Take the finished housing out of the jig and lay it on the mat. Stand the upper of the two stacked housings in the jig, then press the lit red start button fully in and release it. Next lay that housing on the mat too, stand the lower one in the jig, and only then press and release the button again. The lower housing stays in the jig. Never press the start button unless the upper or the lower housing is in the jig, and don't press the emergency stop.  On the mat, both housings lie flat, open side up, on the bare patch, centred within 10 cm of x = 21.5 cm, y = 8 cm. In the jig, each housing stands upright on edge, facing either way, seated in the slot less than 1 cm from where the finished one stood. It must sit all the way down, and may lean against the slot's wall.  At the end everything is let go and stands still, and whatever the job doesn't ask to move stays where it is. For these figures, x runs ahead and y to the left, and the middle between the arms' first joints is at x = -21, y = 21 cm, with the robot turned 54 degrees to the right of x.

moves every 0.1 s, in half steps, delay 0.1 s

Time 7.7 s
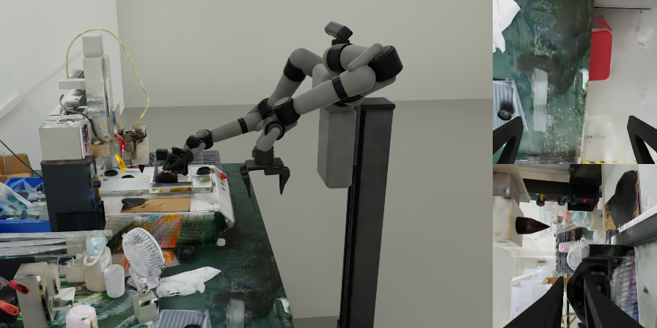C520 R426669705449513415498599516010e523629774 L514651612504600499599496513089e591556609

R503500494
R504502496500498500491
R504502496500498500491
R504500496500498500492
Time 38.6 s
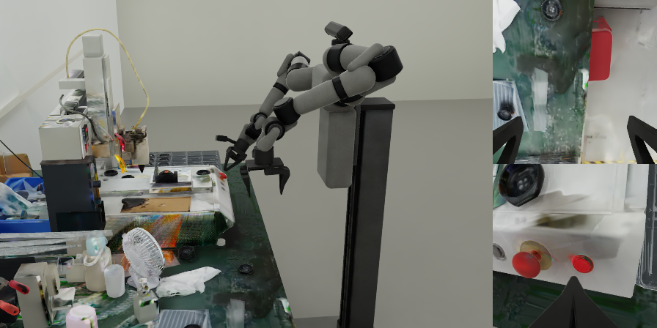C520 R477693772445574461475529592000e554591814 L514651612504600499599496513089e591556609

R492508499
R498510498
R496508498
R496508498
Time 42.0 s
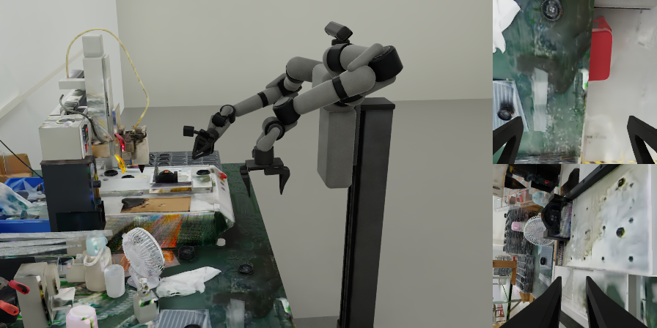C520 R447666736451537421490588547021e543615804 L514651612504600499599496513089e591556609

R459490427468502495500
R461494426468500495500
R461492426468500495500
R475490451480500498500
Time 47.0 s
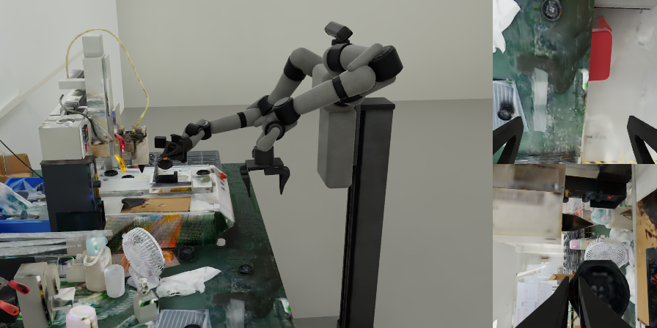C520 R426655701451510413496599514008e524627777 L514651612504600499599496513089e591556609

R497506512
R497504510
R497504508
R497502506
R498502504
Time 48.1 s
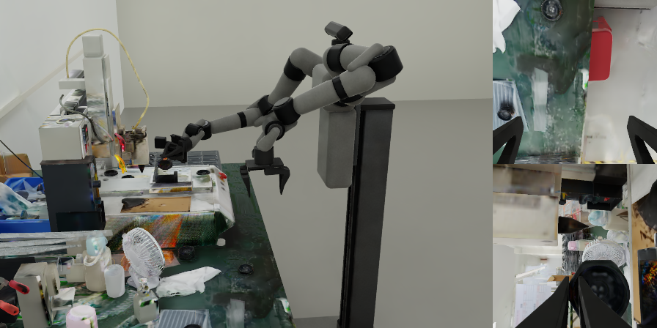C520 R426656703451512414496599516008e524627777 L514651612504600499599496513089e591556609

R547510451520480518492
R552512445520478520492
R550508443520478522492
R550510447520480522492
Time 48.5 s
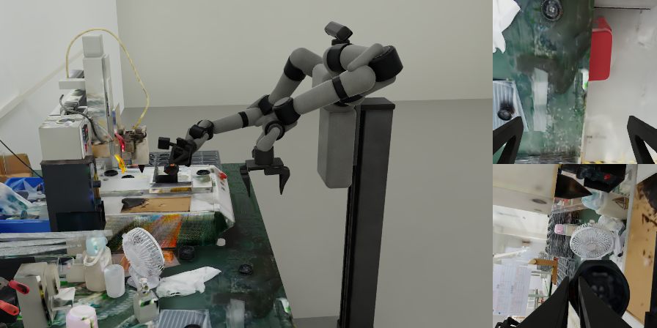C520 R437660692462521410479593530008e525627778 L514651612504600499599496513089e591556609

R550508445520480522492
R548504445520478522492
R548508447522478522492
R546504444520478524492
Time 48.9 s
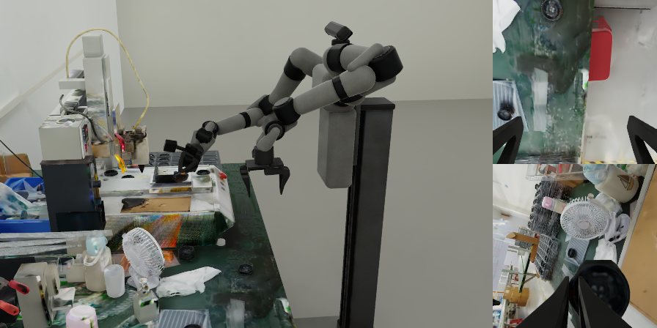C520 R447663682472530409461583539008e524626777 L514651612504600499599496513089e591556609

R548502443520478524492
R548504443520480522492
R548502443520480522492
R548502443520478522492
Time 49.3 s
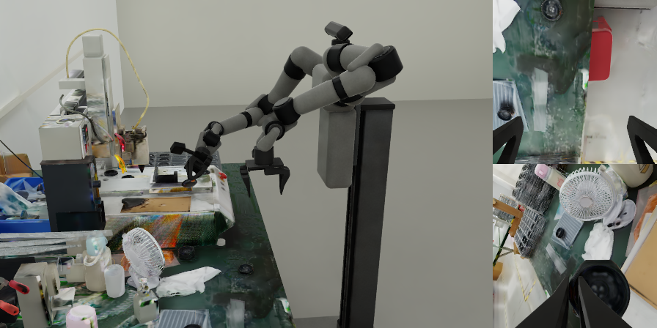C520 R455666673478539410447572544008e523625775 L514651612504600499599496513089e591556609

R550506443520478522492
R550508445520478522492
R553516449520478522492
R553520453520480522492
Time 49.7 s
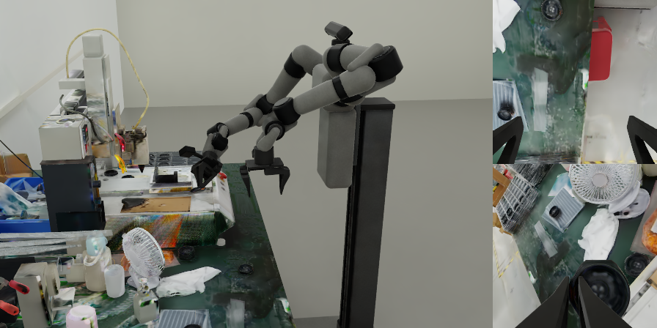C520 R464670664484549414431557545008e521625771 L514651612504600499599496513089e591556609

R553526457520480520492
R554528459518480518492
R552534465516482518492
R551538471516482518492
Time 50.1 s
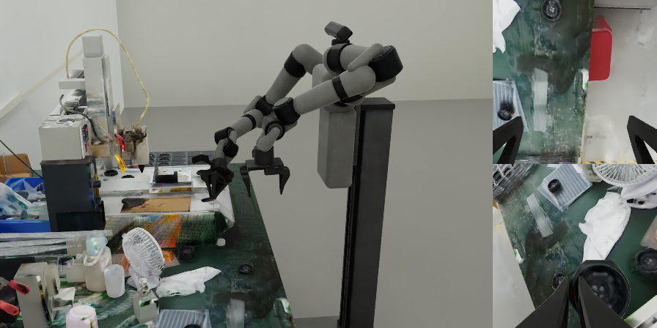C520 R475676656488558419419542542008e520625767 L514651612504600499599496513089e591556609

R549544477516484516492
R544546478516486516492
R544548480514486516492
R548550481515486514492
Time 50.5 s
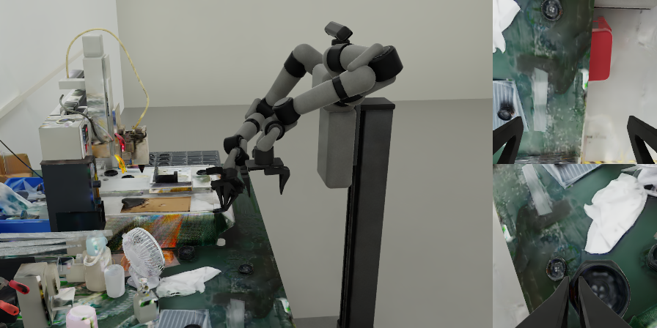C520 R485687652490566426411526536008e520627762 L514651612504600499599496513089e591556609

R546552485513486513492
R550552485513486513492
R550554485513486513492
R550552483513488513492e519530474
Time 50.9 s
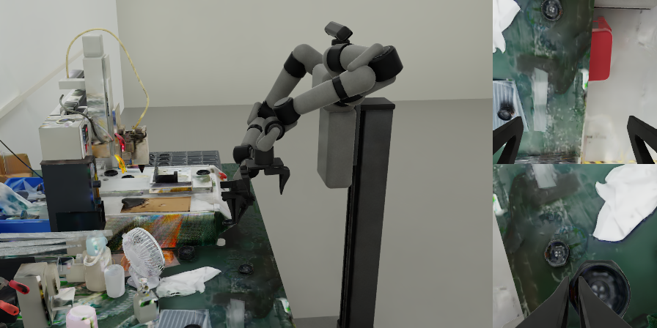C520 R493696650490572431406516531008e521629758 L514651612504600499599496513089e591556609

R546552483511488511492e521532474
R550558485511488509492
R543564488511488509492
R535560488509488509492
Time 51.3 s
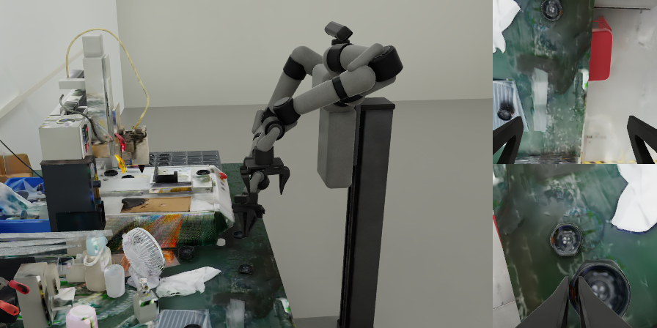C520 R502710648489577437403505524008e524634752 L514651612504600499599496513089e591556609

R519534488505494507492
R513528487504494504492
R511532489502494504492e518522484
R513538493502496502492e522524486
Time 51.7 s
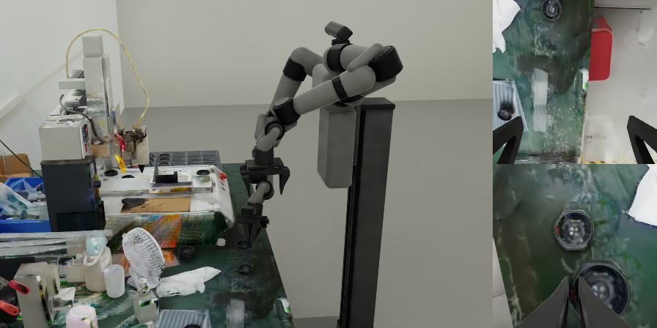C520 R503716647488578439402500520008e526636748 L514651612504600499599496513089e591556609

R517532494502496500492
R506526497
R505512488
R507510491
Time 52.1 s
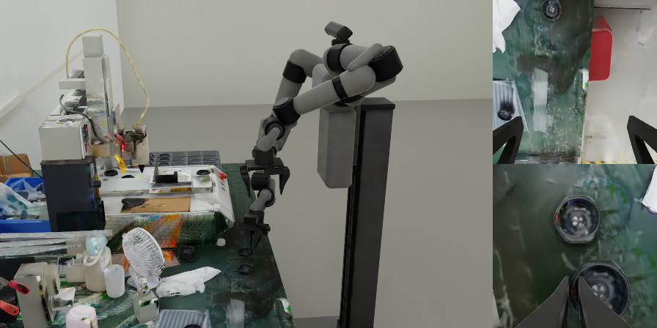C520 R504721647487579440402499520008e528639746 L514651612504600499599496513089e591556609

R507512495
R505512494
R505510494500498502492
R505510492
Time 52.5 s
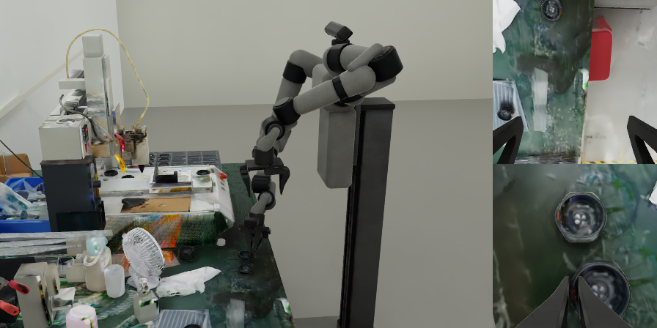C520 R504724647488579441402499519008e528639745 L514651612504600499599496513089e591556609

R505508494
R505504494
R502500496
R503498494
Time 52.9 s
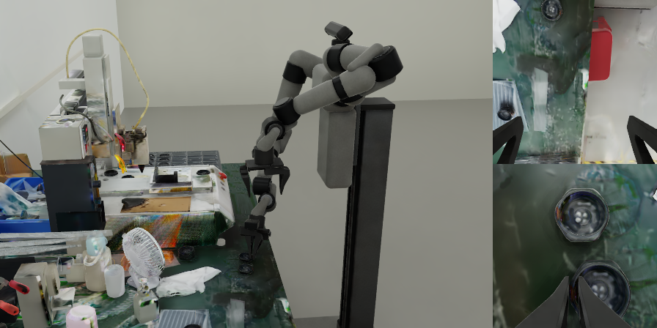C520 R504725647487579441402499519008e529640744 L514651612504600499599496513089e591556609

R504498496
R502498496
R502500496
R502498496
hold
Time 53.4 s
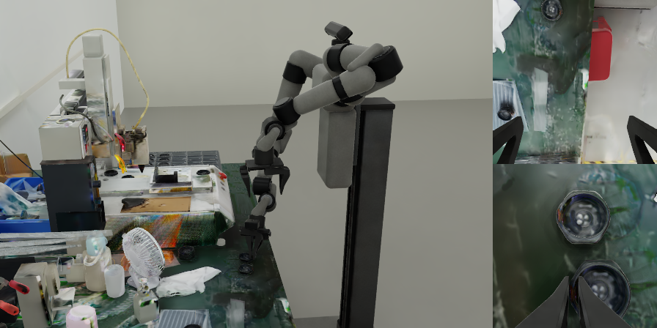C520 R505725646487579440402499519008e529640744 L514651612504600499599496513089e591556609

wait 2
R500500502502498500514
R500500500502498500513
R500478502500500500512
R498456504
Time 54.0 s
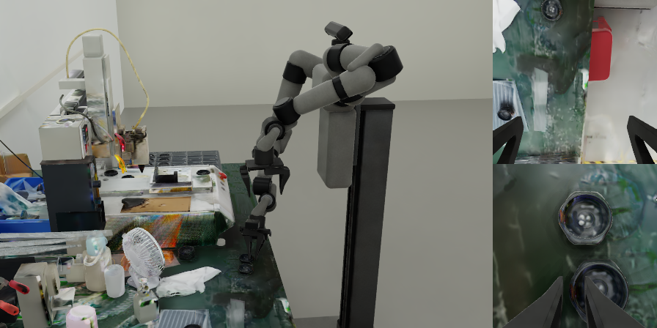C520 R505724646488580440402499518019e528639746 L514651612504600499599496513089e591556609

R488424523
R479414550
R471412571504504502500e484468583
R470414577506504503500e489468583
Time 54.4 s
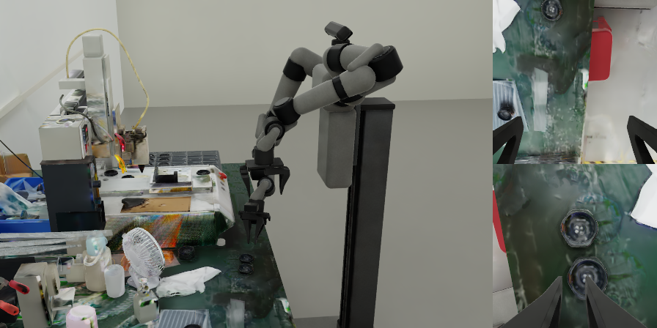C520 R502704654488579440402499519020e525633758 L514651612504600499599496513089e591556609

R470414577504506500500
R470416581
R461420586502506504500
R458426592504508504500e506450581
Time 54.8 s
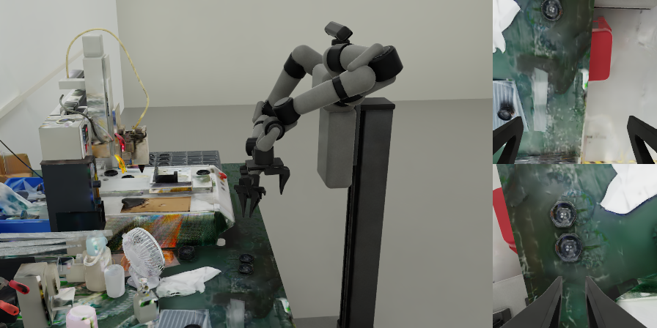C520 R497687668486579440402499522020e524625773 L514651612504600499599496513089e591556609

R465442587504508502500e513458572
R470454577502506500500
R479466568502506498500
R475464564502506500500
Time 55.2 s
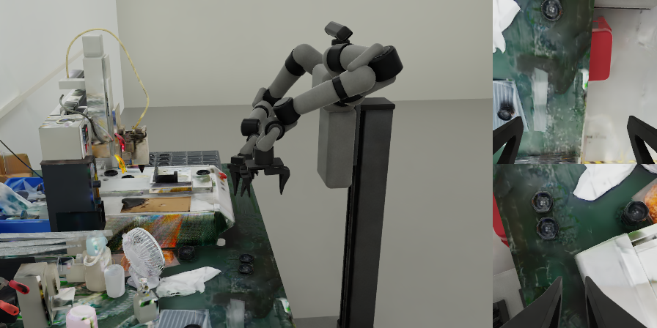C520 R492680681483580442403498526020e526617784 L514651612504600499599496513089e591556609

R472464561502506502500
R475468564502506502500
R475474564502508500500e522464542
R475476564502510500500e524464541
